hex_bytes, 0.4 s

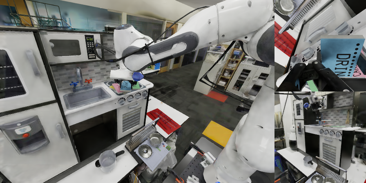R -50 313 620, 2 95 32, -100 0 5, 64. Camera 907, 3 48 88, 100 -6 0

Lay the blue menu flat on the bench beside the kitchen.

AC287278672681458EB80
